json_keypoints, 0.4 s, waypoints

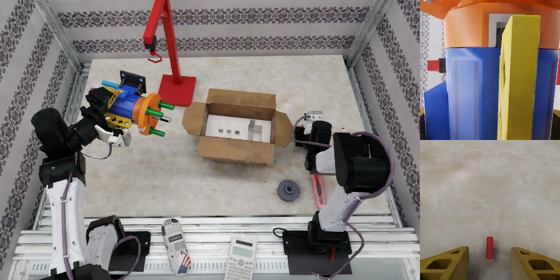R 398 -327 28, 85 -5 -52, -6 -100 1, 33. L 289 254 329, 80 -58 -14, -13 6 -99, 86. Camera -169 3 956, 49 2 -87, 0 -100 -2
{"right": {"points": [295.4, -321.2, 90.6, 399.0, -301.0, 27.7, 396.1, -353.5, 28.1]}, "left": {"points": [193.4, 323.9, 346.5, 282.4, 257.3, 276.7, 296.3, 250.6, 381.7]}}

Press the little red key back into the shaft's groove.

{"right": {"points": [305.2, -322.7, 81.9, 409.1, -301.6, 20.2, 406.7, -353.0, 20.0]}, "left": {"points": [193.5, 324.1, 346.3, 285.1, 256.1, 296.6, 293.7, 251.9, 361.6]}}
